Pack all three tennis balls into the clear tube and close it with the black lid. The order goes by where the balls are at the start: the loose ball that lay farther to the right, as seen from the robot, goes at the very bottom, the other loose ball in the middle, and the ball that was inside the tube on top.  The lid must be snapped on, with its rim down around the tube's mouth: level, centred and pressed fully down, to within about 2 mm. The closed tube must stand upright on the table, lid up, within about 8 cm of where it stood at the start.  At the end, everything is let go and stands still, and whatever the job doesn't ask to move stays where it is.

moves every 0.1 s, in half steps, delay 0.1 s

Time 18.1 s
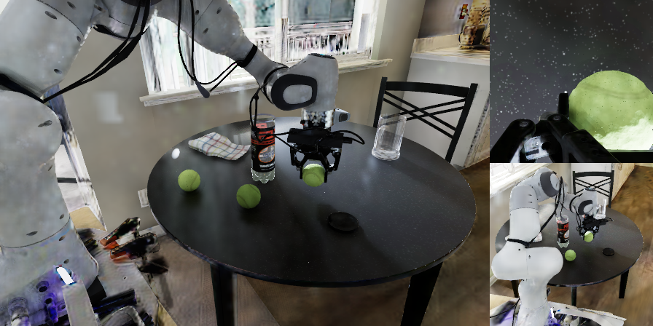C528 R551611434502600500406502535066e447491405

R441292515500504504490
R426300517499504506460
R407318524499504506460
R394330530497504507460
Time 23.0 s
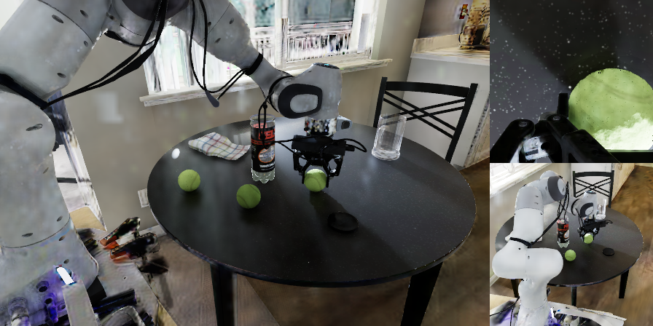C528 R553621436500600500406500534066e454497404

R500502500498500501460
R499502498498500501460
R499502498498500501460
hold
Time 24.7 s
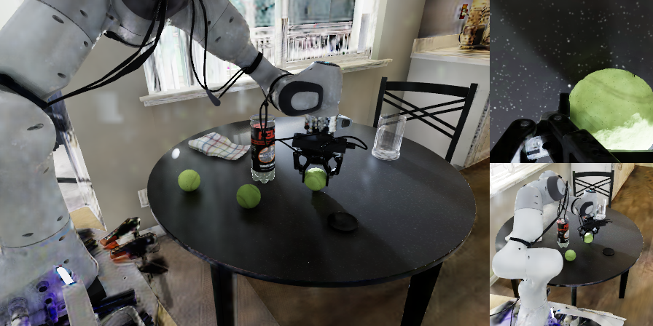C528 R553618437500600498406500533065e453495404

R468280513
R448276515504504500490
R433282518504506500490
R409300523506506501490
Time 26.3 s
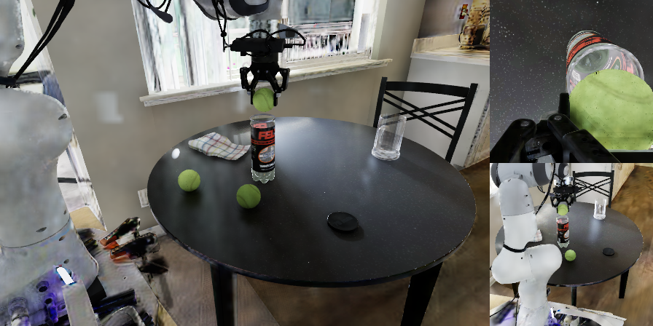C528 R515563456498600496407500536065e426464385

R491482496508500498490
R489484497508500498490
R492486498
R494492499
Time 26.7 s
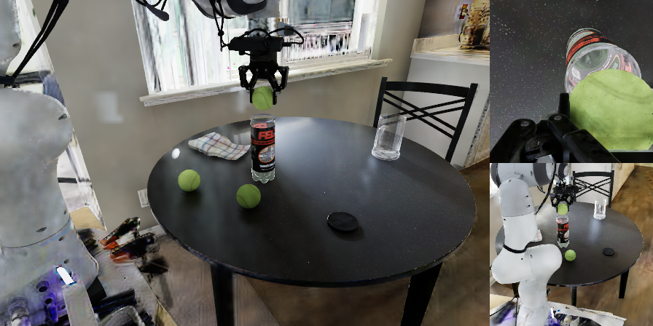C528 R515561456500600499407500536065e425463383

hold
hold
R506504501
R506504501
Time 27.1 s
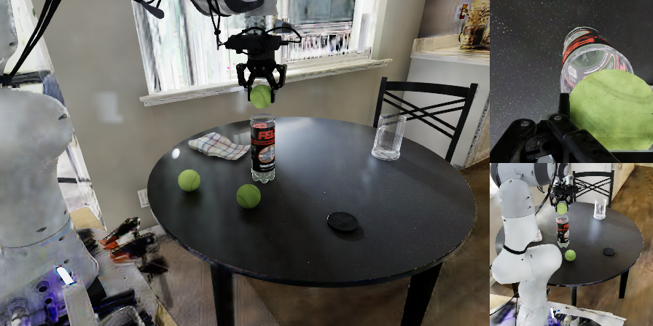C528 R513560455500600501407500536065e424462380

R506504501
R507502500
R507502500
R506502501
R507502503
R505502504
R505500504
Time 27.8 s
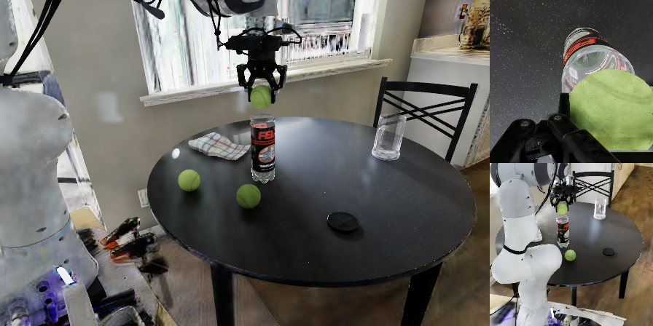C528 R513561455500600501407500536065e424462380

R505498504
R504498502
hold
hold
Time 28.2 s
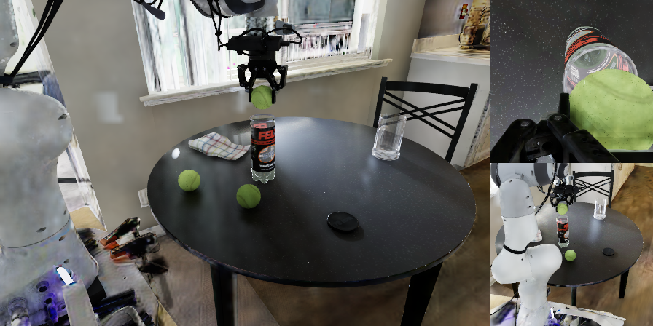C528 R514561455501600500407501536065e425462381

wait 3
R497508499
R496518498
R496534498
R496550498
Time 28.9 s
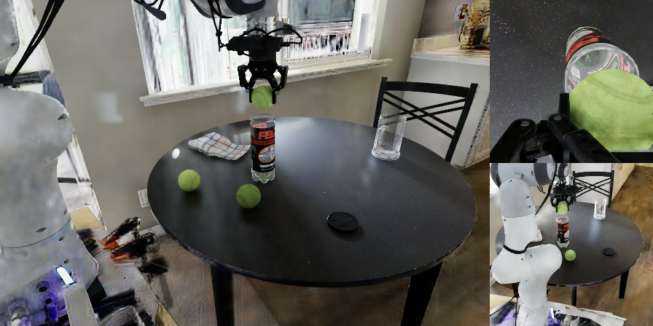C528 R514562455501600500407501536065e425463382

R496556498
R494558499
R493544500
R491532501
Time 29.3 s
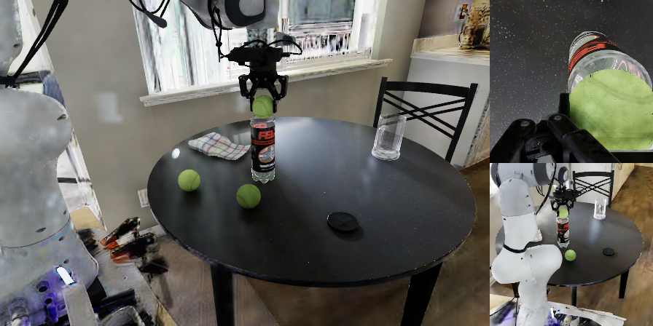C528 R515569455501600498407502536065e426464384

R491518501507500503490
R490510504507498503490
R490506504507498503490
R490506504507498503490
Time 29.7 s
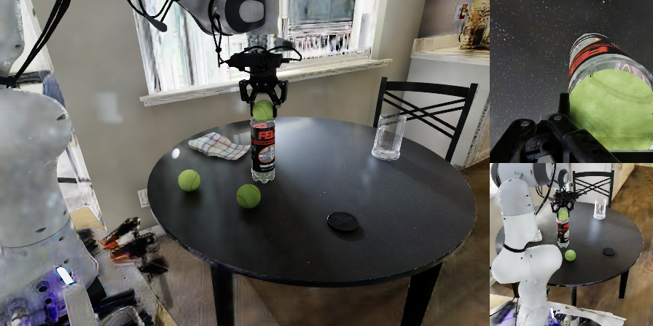C528 R515571455501600497407502537065e426465385

R492504502507498503523
R492502502507498503523
R480486498506498501523
R468470494504498502517
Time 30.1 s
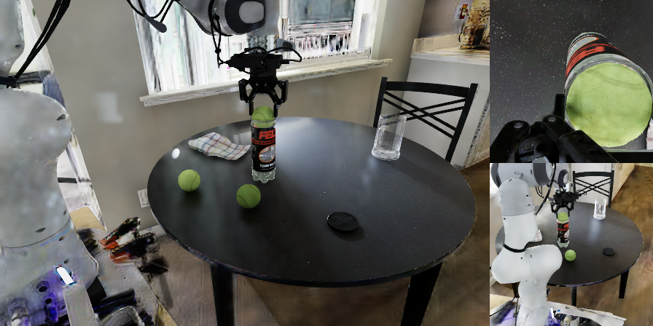C528 R515571455501600498407501537075e426464385

R419454482503500501508
R371444469
R325474455501504502500
R296508447
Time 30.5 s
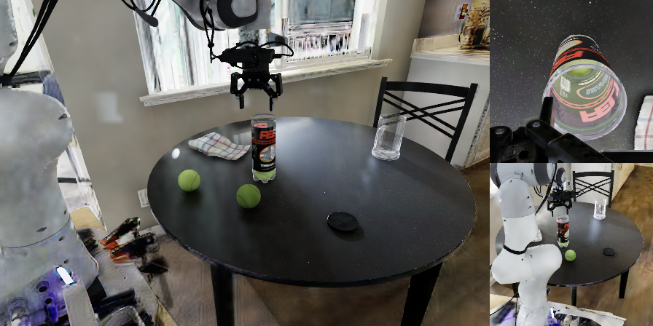C528 R507567455501600499407501536088e423461379

R296556440501506502500
R305590439503506501500
R325618441502506499500
R340634446502506499500
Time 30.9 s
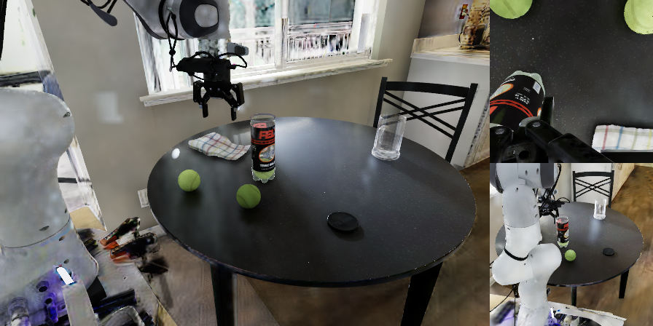C528 R479574450500600499407500538088e417456364

R370636453502506499500
R394632462501506497500
R433604471
R461580482
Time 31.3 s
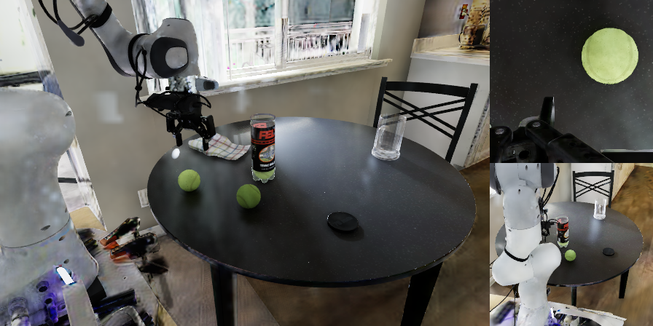C528 R460594444500600500408500539088e415456364

R481548493
R492524498
R493510500
R493502500
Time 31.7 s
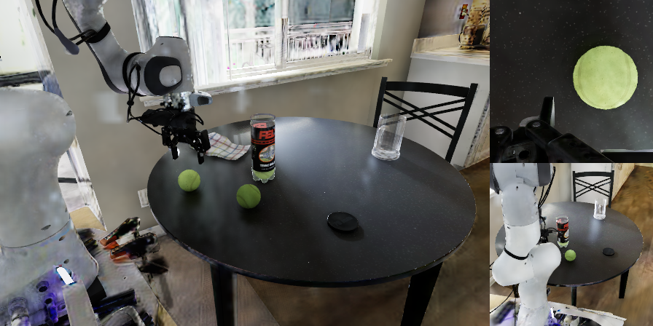C528 R457602442501600499408501540088e415457369

R493500500
R493502500
R493502500
R494502499
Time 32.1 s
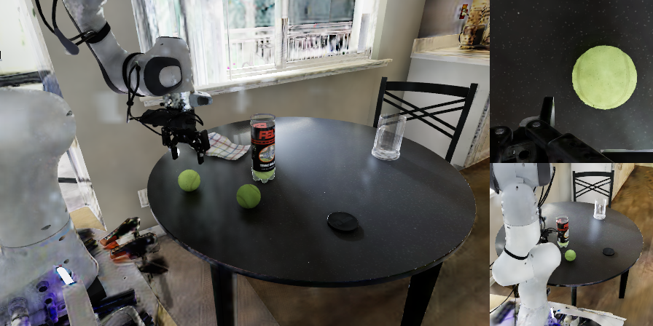C528 R457602443501600500408501540088e415457369

hold
hold
hold
hold
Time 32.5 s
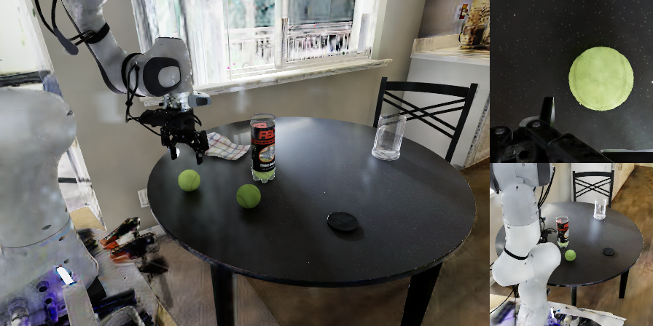C528 R456603443500600500409501541088e415457369

R500516500
R497532499
R496562498
R496588498
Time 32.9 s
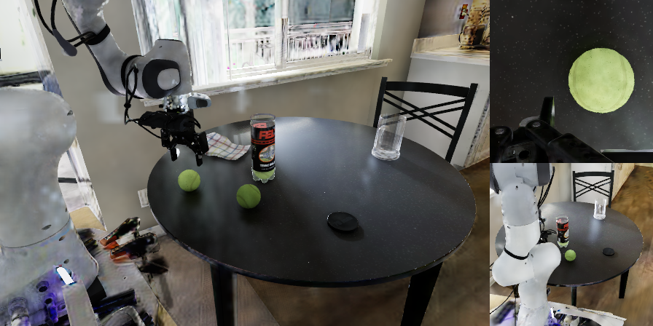C528 R456604442500600501410500543088e415457371

R499596498
R502594499497494499500
R504572502497492499500
R508552505497492499500
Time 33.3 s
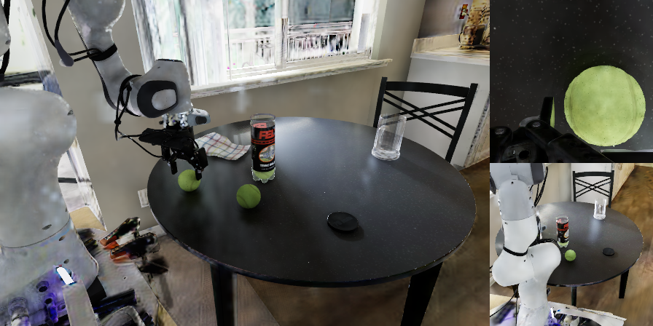C528 R454616441500600501410500544088e415461381

R511528510498494501500
R510514513
R509506511
R506502510501494502500
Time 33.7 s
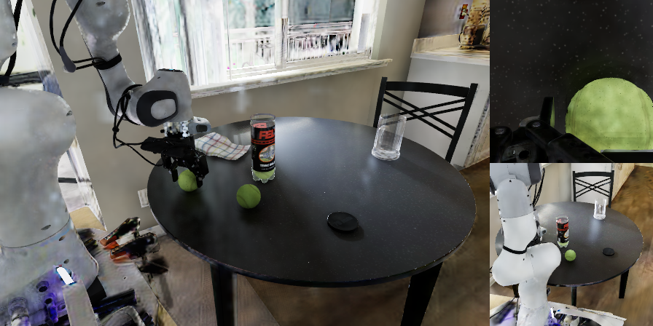C528 R455621441501600500410501543088e416463387

R505504509501494502460
R504504510501494502460
R505506509500496500460
R503506505500496500460
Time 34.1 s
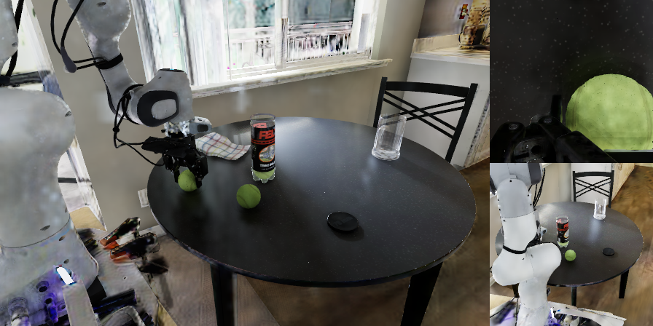C528 R455621442500600500409500542071e417463387

R502486503500498500460
R503468501498498501460
R511420503498500501460
R517372501498500501460
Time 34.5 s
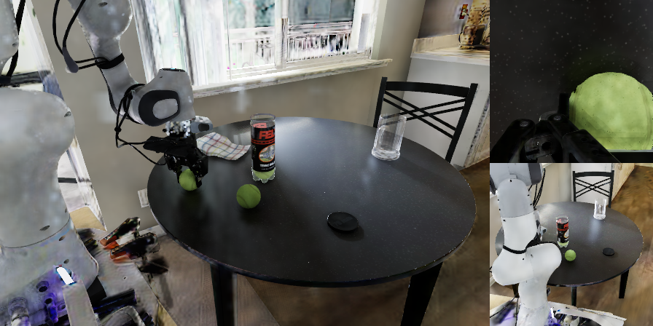C528 R456620443501600500409501541065e417463386

R527332502
R533308501
R548306498
R562314497
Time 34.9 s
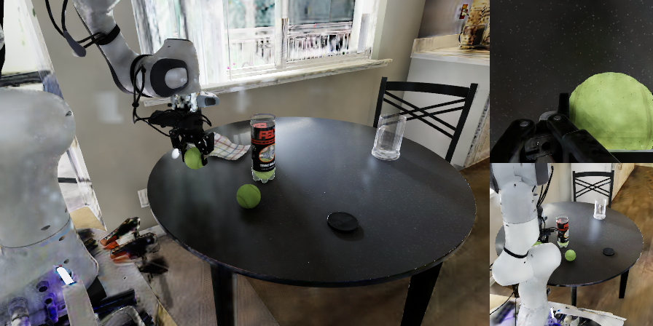C528 R462600446501600501408500539065e416458371

R582328499
R594342501
R612362506494500499490
R628376510492500498490
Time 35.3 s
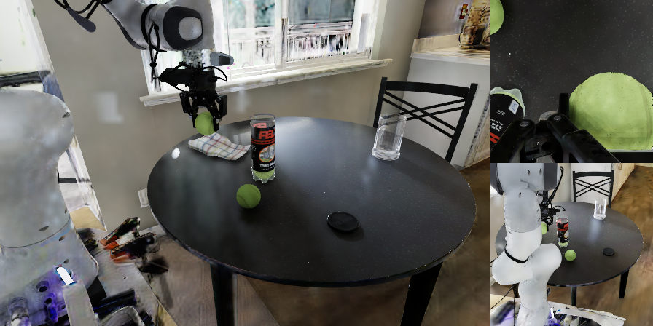C528 R474574448500600503409498541065e415455358

R646404516492498498490
R658430525490500499490
R654472530491500501490
R649504533489500502490
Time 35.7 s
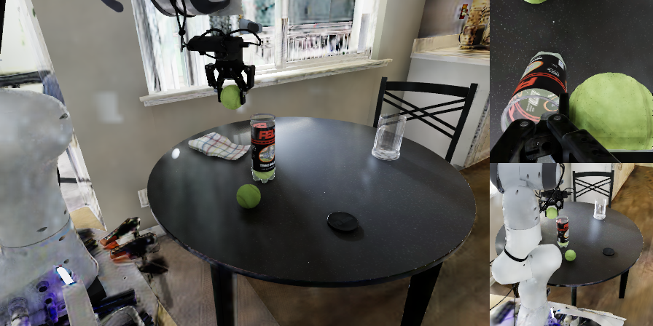C528 R498557451501600505409499541065e419457364

R616524528489500502490
R586528522489500502490
R549518515489500502490
R523506507492500502490
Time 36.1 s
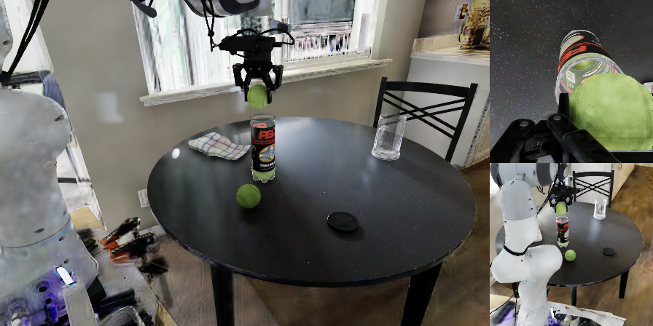C528 R512561454501600503409500541065e424460376

R507496500495500503490
R501490497
R499490494
R498490492
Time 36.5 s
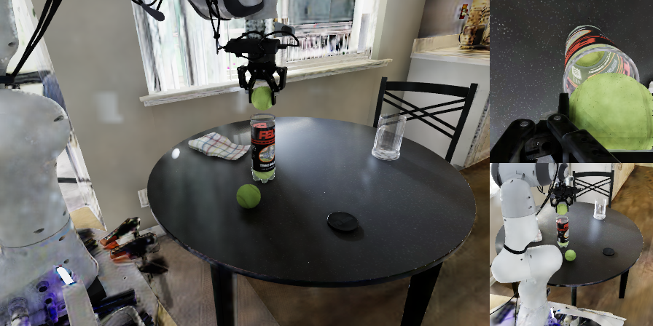C528 R514562456501600502409501541065e425462380

R499494494
R500498496
hold
hold
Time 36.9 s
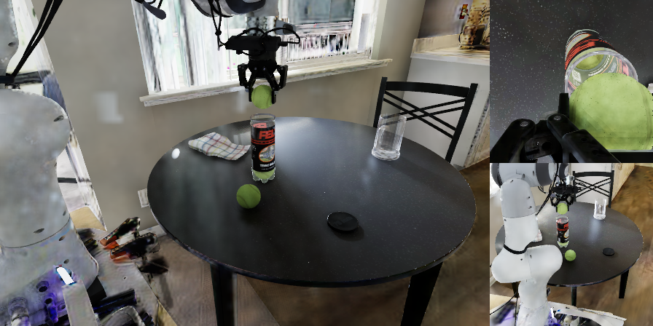C528 R514561455500600500409500541065e425462380

hold
hold
hold
hold
R498508501
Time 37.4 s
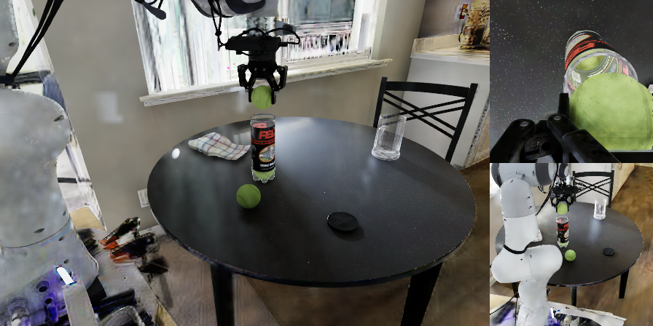C528 R514561455500600500409500541065e425462380

R500516500
R500534500
R500548500
R500556500
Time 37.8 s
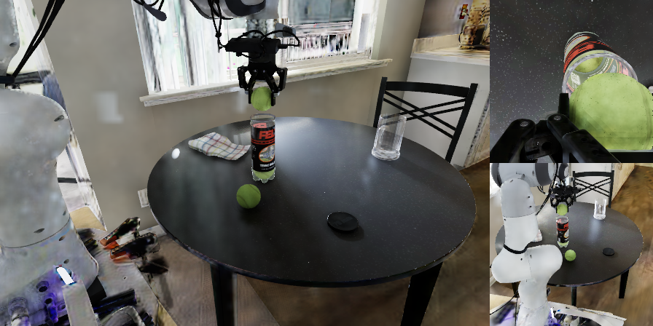C528 R513563455499600499409500541065e425463381

R503556501
R502546499
R500534500
R500520500
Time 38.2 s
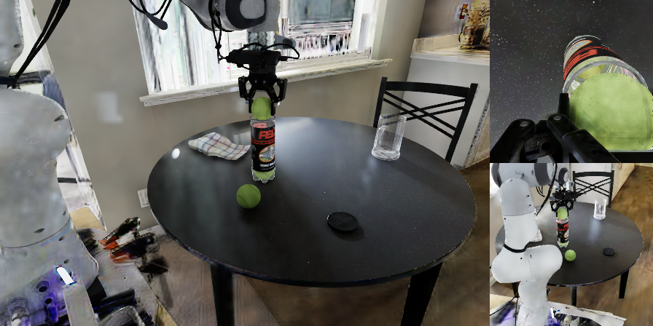C528 R514570455499600498409500541065e426464384

R500510500
R500506500
R498506501
R498504501505500497523
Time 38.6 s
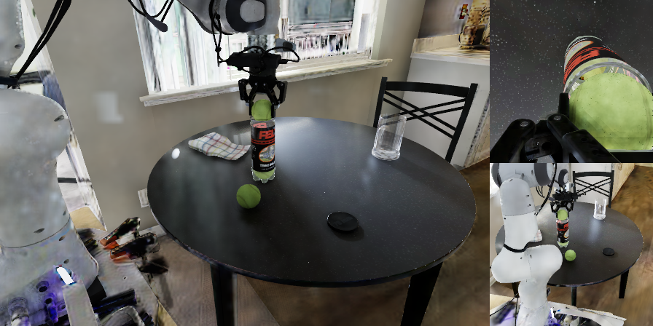C528 R514571455499600498409500541065e427465385

R497502499503500498523
R490492483502500499523
R485480467502500499516
R471484422502500499508
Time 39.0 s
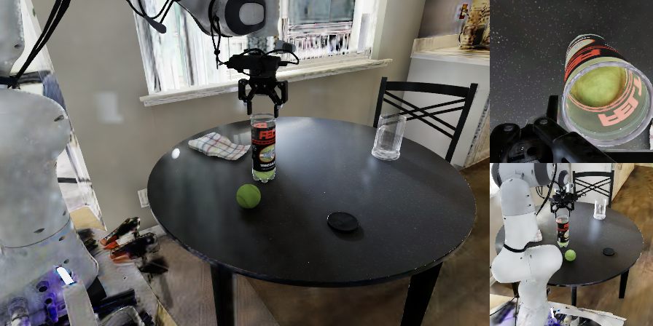C528 R514572455500600499409500541084e426464384

R461492379
R450528350
R442558341502502499500
R440594354
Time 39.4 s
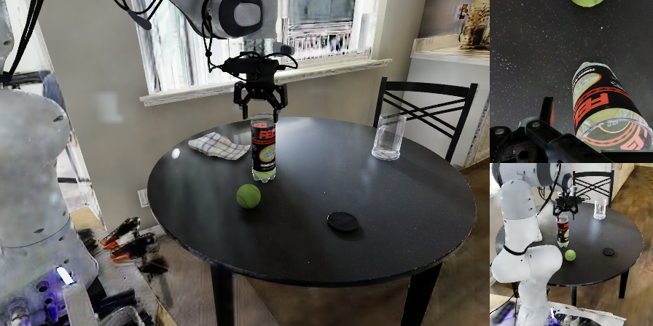C528 R511574440500600499409500542088e424460375

R443618369502502499500
R453626397
R465624420
R480596452
